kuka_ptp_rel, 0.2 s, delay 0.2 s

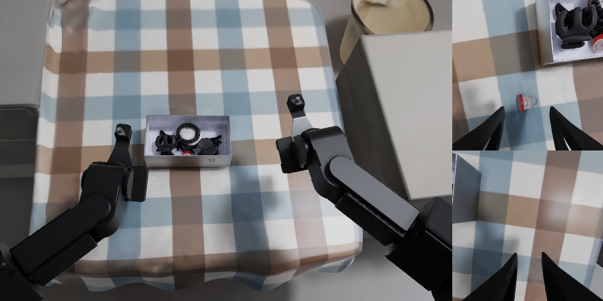R joints -60 34 70 -83 -65 -35 71, 551 -197 107, 30 5 -95, 17 -98 0, 28. L joints 53 -28 -71 86 61 44 -66, 526 141 65, 34 -6 -94, -16 -99 1, 51. Camera 224 24 916, 39 -10 -92, -8 -99 7

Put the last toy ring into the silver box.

R: GRIP(28.9)
L: PTP_REL {A1 -0.74, A2 0.45, A3 -0.26, A4 -1.26, A5 0.26, A6 -0.68, A7 1.63}
L: GRIP(51.7)
